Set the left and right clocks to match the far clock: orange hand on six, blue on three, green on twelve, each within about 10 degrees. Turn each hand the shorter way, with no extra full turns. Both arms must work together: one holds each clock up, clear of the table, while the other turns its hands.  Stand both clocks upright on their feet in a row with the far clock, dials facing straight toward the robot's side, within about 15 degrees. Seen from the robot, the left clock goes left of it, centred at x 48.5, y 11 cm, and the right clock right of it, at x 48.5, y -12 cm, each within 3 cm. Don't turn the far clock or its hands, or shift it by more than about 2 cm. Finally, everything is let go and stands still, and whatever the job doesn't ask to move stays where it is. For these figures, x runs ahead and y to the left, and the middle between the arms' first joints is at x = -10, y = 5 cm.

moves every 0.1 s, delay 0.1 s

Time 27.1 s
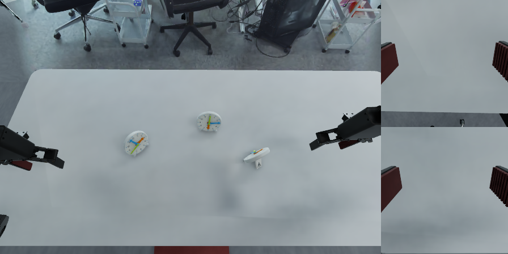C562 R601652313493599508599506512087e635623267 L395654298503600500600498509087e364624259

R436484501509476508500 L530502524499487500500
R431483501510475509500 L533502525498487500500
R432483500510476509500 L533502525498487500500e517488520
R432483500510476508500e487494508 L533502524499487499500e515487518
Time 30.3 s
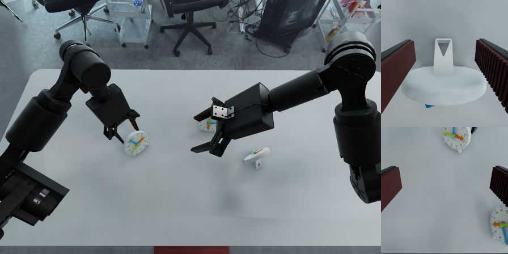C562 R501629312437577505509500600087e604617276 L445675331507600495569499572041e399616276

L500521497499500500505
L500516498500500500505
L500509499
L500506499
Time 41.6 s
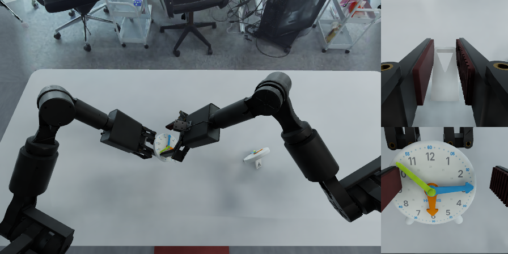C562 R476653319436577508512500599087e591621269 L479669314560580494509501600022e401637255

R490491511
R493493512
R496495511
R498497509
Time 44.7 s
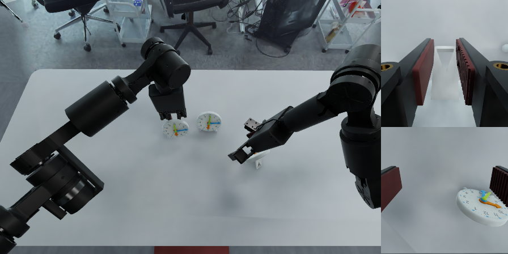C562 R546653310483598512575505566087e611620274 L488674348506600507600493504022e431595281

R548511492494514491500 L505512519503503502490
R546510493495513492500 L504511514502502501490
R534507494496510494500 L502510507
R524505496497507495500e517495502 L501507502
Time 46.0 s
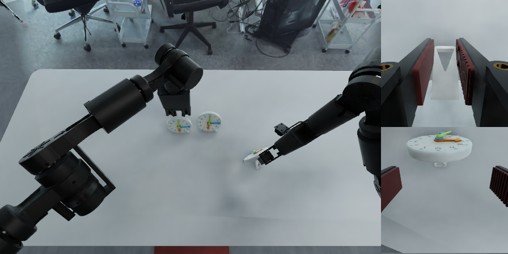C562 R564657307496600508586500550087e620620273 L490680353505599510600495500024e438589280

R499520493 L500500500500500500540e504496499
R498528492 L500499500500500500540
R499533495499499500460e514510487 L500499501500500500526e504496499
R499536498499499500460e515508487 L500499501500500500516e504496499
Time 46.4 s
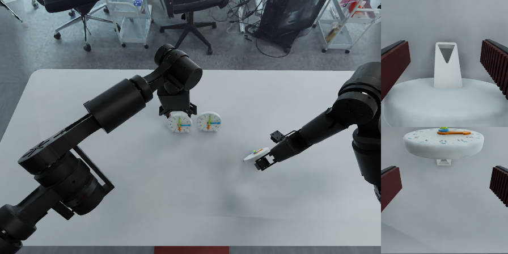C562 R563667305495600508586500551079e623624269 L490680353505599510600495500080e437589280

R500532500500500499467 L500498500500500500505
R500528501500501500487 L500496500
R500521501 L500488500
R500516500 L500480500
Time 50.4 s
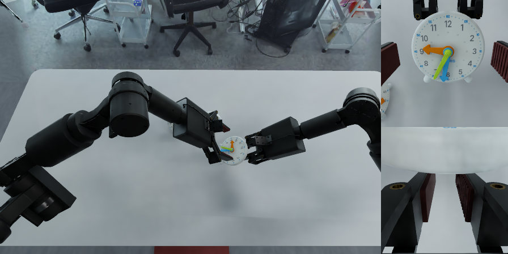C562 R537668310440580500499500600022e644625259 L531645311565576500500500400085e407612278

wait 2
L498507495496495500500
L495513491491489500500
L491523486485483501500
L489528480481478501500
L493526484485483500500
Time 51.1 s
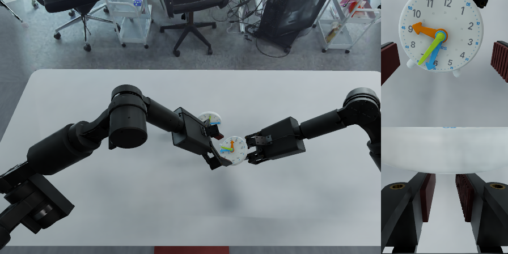C562 R537668310440580500499500600022e644625259 L528654306564577501526479406085e405617274

L498522489490489500500
L503515494495494500500
L507509497
L507503497
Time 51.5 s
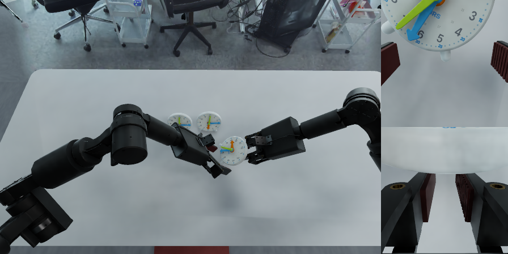C562 R537668310440580500499500600022e644625259 L528660303564577500535471411085e404622270

L506498495
L503498492501501500500
L502499490
L501500486505507500500
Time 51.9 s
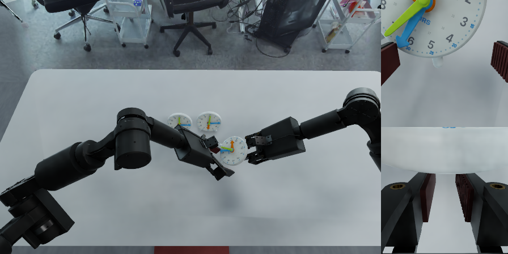C562 R537668310440580499499500600022e644625259 L530660301564577501535472411085e405623270

L501500483509512500500
L500500482512515500500
L500500482514517500500
L502498485514516500500
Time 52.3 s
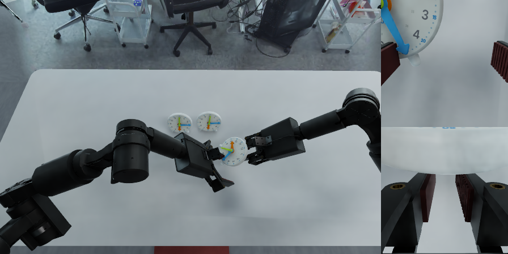C562 R537668310441580499499500600022e644625259 L530660294564577500514488402085e404623269

L504497489512515501500
L505496494507509501500
L506495498
L504497499
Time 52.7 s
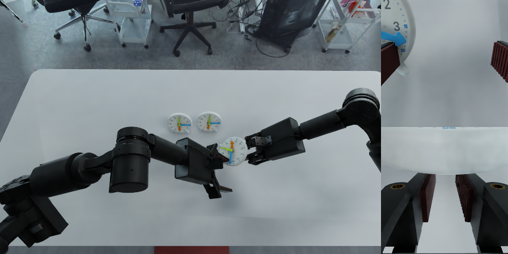C562 R537668310440580499499500600022e644625259 L532659291563577500500500400085e404622271

L503498499
hold
hold
hold
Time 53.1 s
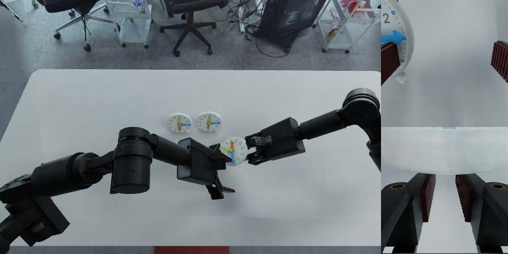C562 R537668310440580499499500600022e644625259 L533658291564577500500500400085e404621271

hold
L496503501
L492505502
L488508507
L486511512
L489509518
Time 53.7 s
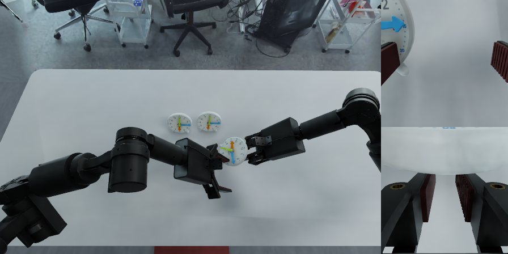C562 R537668310441580499499500600022e644625259 L529661292563577499499500400085e402622271

L492506521
L497502521
L500500521
L504496518
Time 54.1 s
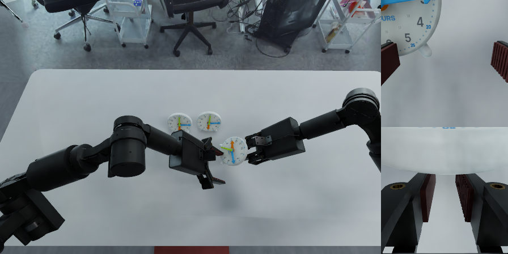C562 R537669310441581499500501600022e644625259 L527663300563577499499500400085e401620272

L506494516
L508493514
L509492514
L511490511
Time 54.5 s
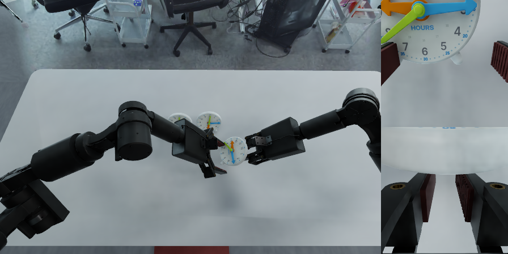C562 R537669310440580499499501600022e644625259 L530661307563578500499500400085e404617275

L512489507
L514488503
L515488501
L514488500
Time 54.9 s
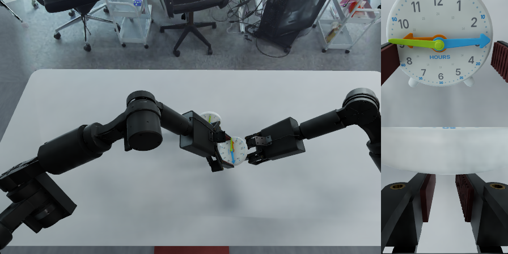C562 R537669310440580499499501600022e644625259 L536655309564577500499500400085e410613277

L514488499
L514488496
L513489494
L510492490
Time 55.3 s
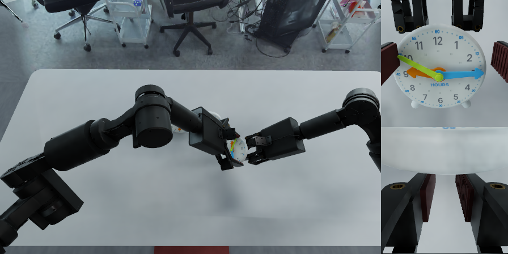C562 R537669310440580499499501600022e644625259 L541650308564577500500500400085e414611278

L507494486
L504497487
L504497488
L503498492
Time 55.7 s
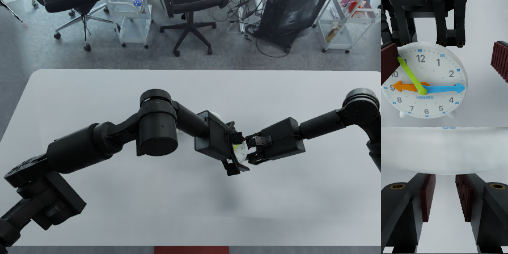C562 R537669310440580499499501600022e644625259 L543649303564577500500500400085e416610278

L501499493
L500500496
L501500497
hold
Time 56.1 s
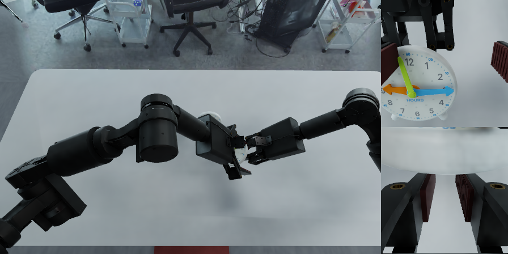C562 R537669310440580499499501600022e644625259 L544648301564577500500500400085e416611277

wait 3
L498501502
L496502503
L495505505
L494507506
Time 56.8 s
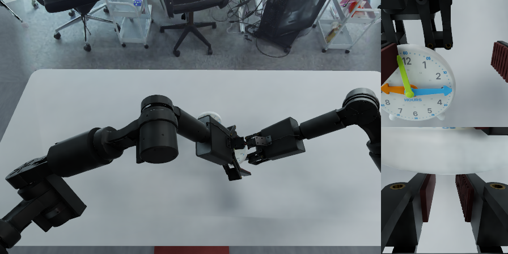C562 R537669310441580499499501600022e644625259 L543650301563577500500500400085e416611277

L494507506
L495507505
L493508505
L491509505
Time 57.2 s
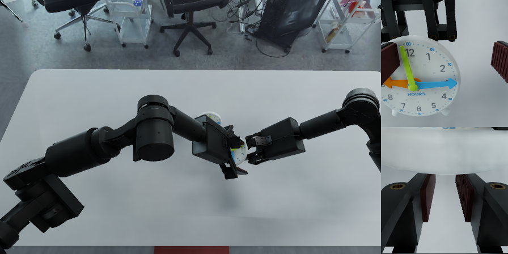C562 R537669310441580499500501600022e644625259 L541651303564576499499500400085e413612277

L490509504
L489509502
L488510501
L488510500
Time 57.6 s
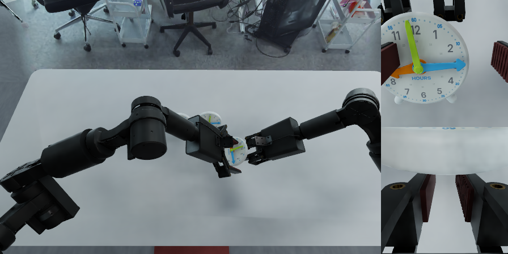C562 R537669310441580499500501600022e644625259 L537655304564576500499500400085e410615276

L489509499
L490509499
L491508497
L492507495
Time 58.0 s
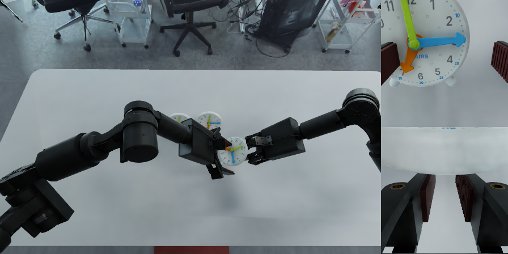C562 R537669310441580499500501600022e644625259 L533658304564577500499500400085e406617274

L494505494
L495505494
L497503495
L498502497
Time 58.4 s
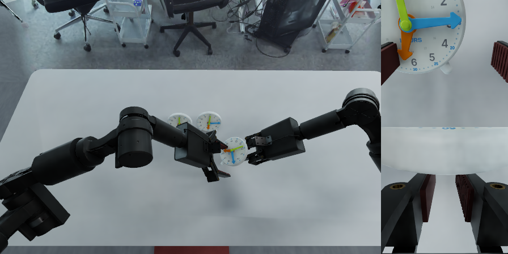C562 R537669310441580499499501600022e644625259 L531660302564577500500500400085e404619273

L499501498
hold
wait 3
L499501498
L499502497
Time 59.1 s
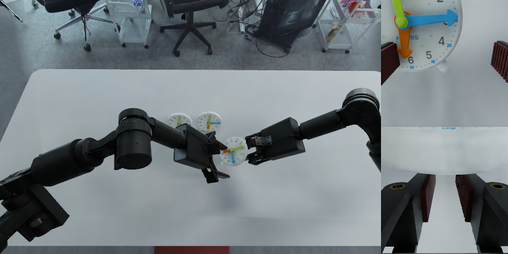C562 R537669310441580499499501600022e644625259 L530661302564577500500500400085e403619273

L499501498
hold
hold
hold
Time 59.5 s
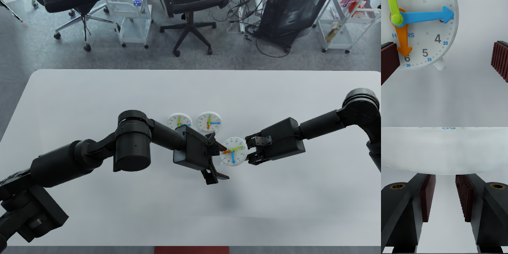C562 R537669310441580499499501600022e644625259 L530661301564577500500500400085e402619273

hold
L499500502
L499499503
L496494504
R500500501 L492490506
R502501505502494498490 L484481505
R504502508504489496490 L478474504
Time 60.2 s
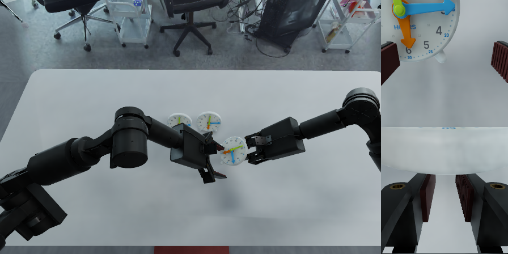C562 R537668311441580498496499600022e643623262 L526658302563578499499499400085e400618274

R507502515506482493490 L469473502
R509502520508476491490 L461474501
R509501523508475490490 L457478501
R510501524508474490490 L453483500
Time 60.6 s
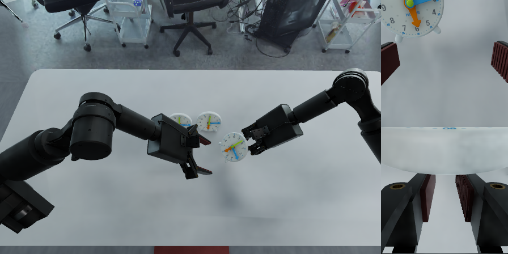C562 R541669320454588489457489590022e634613274 L509647302563577499499500400085e387616274

R510501525508473490490 L452485500
R509501524509473490490 L452485500
R509501524509474489490 L451485500e467502488
R509501524509473489490 L452485499e468502487
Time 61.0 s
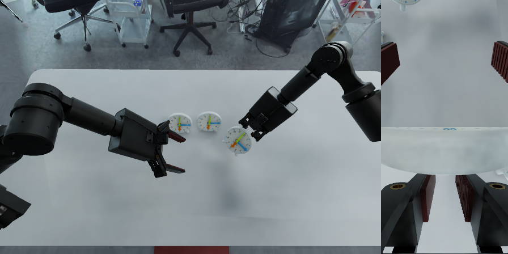C562 R545670329471595487427487567022e624602283 L491641301563577499499500400085e375615271

R509501524509473490490 L455486499
R509501524509474490490 L456486500
R509502524509475490490 L467490500
R508503524509475491490 L479493500
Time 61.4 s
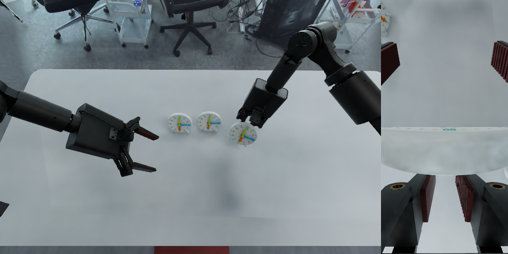C562 R549671338490599491405493529022e612593288 L474636301563577500500500400085e365615268

R505506524507481493490 L490496500
R501509524505487494490 L498499501
R498512523503492496490
R494513522502496498490
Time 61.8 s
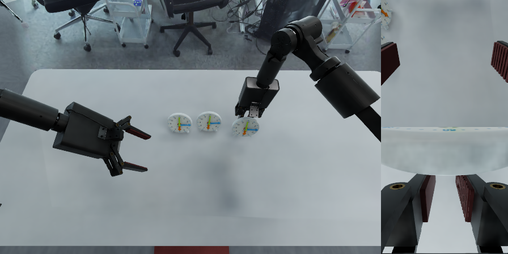C562 R550675349499600498400499506022e603588289 L472635300563577499500500400085e362614266

R496512516501498499490
R497511511500498499490
R499509505
R499507500
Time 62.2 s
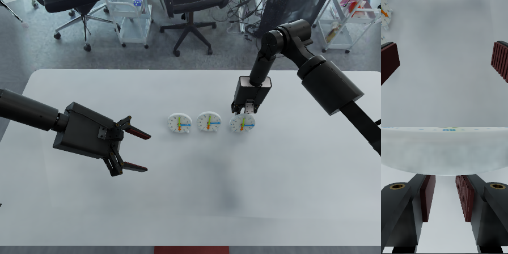C562 R549680354501600499400501503022e595585289 L472635300563577499499500400085e362614266

R500506500
R500504500
R501502499
hold
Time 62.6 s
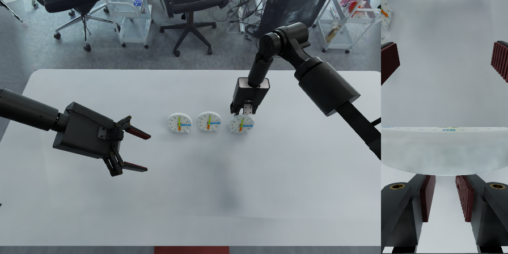C562 R549681354501600499400501503022e593585289 L472635300564577499499500400085e362614266

hold
hold
hold
R500500500500500500540
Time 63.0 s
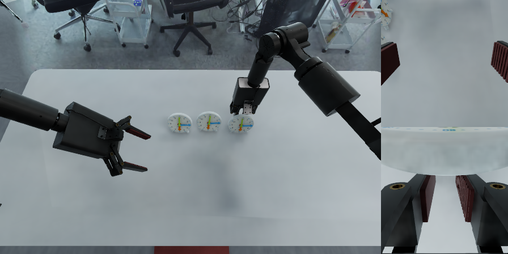C562 R549681354501600500400501503022e593585289 L472635300564577499499500400085e362614266

R500500500500500500540
R500499500500500500540
R500499500500500500540
R500499500500500500526
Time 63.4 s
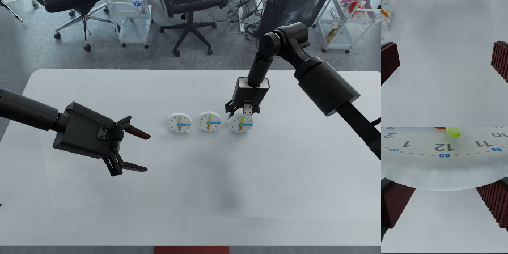C562 R549681354501600500400501503069e593585289 L472635300564577499499500400085e362614266

R500499500500500500516
R500496500500500500505
R500493500
R500482501
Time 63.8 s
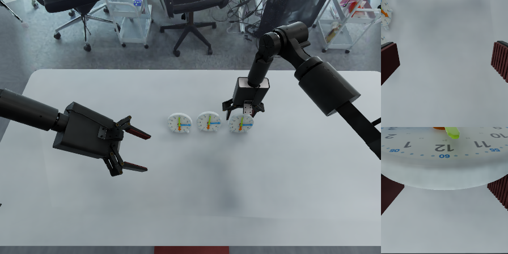C562 R549680354501600499400501503084e594584289 L472635300564577499499500400085e362614266

R500471501
R500461501
R500457501
R505458499
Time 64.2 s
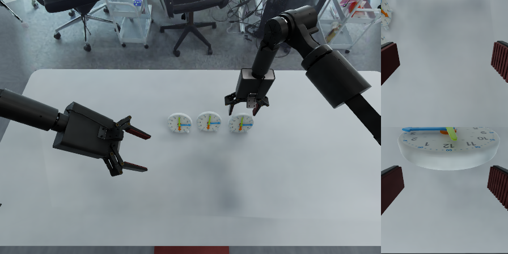C562 R549666354502600499400502503084e596580290 L472635300564577499499500400085e362614266

R511460497
R522467493
R530473490
R526482491
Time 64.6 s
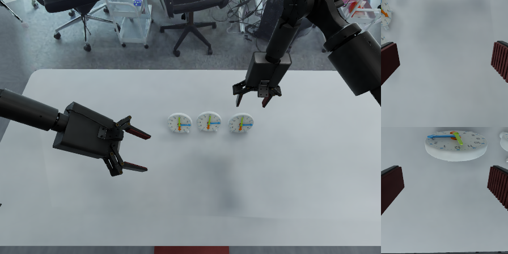C562 R556651351500600500400500503084e604576292 L472635300564577499499500400085e362614266

R519490494e524496500
R510495497e514496500
R504498499
hold
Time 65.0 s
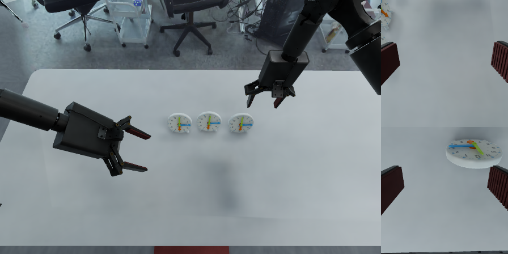C562 R561649349501600499400501503084e612576292 L472635300564577499499500400085e362614266

hold
hold
hold
hold
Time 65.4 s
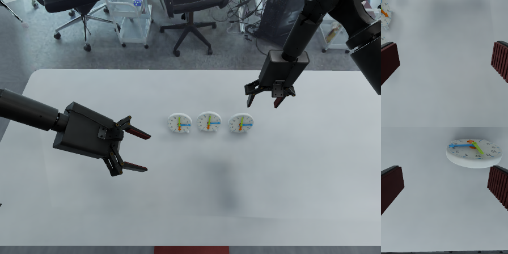C562 R561649349501600499400501503084e612576292 L472635300564577499499500400085e362614266

hold
hold
hold
hold
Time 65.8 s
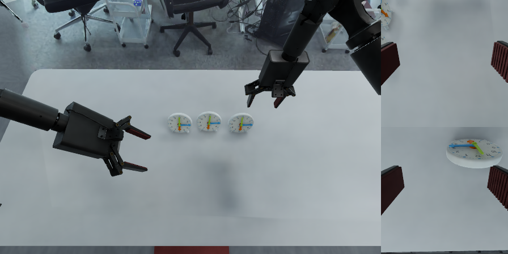C562 R561649349501600499400501503084e612576292 L472635300564577499499500400085e362614266

hold
hold
hold
hold
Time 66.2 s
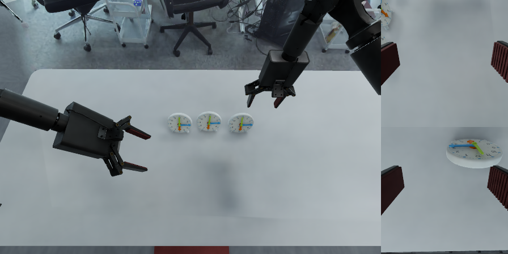C562 R561649349501600499400501503084e612576292 L472635300564577499499500400085e362614266

done
